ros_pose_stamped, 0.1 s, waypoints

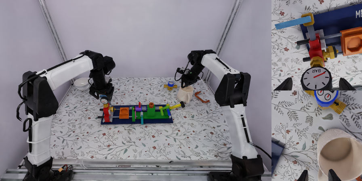R 508 -299 127, 19 20 -96, 50 -86 -8, 28. L 344 196 172, 5 0 -100, -20 -98 -1, 68. Camera -173 6 660, 77 2 -64, 1 -100 -2
right_pose: {position: {x: 0.5085, y: -0.2987, z: 0.1270}, orientation: {x: -0.958, y: -0.252, z: -0.116, w: 0.074}}
right_gripper: {position: 0.0283}
left_pose: {position: {x: 0.3444, y: 0.1965, z: 0.1718}, orientation: {x: -0.995, y: 0.099, z: -0.027, w: 0.000}}
left_gripper: {position: 0.0680}

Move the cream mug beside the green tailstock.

right_pose: {position: {x: 0.5083, y: -0.2982, z: 0.1264}, orientation: {x: -0.959, y: -0.250, z: -0.118, w: 0.070}}
right_gripper: {position: 0.0289}
left_pose: {position: {x: 0.3433, y: 0.1945, z: 0.2043}, orientation: {x: -0.996, y: 0.072, z: -0.044, w: -0.021}}
left_gripper: {position: 0.0682}
